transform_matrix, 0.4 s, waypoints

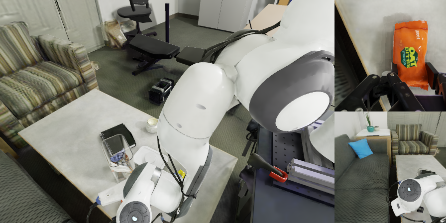R 544 297 25, 34 -26 -90, -60 -80 0, 44. Camera 307 484 777, 30 -68 -66, -91 -41 0
matrix: 0.719 -0.605 0.342 0.544 -0.547 -0.796 -0.258 0.297 0.428 -0.001 -0.904 0.025; gripper: 0.044

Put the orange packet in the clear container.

matrix: 0.311 -0.939 0.145 0.551 -0.883 -0.342 -0.323 0.284 0.353 -0.027 -0.935 0.139
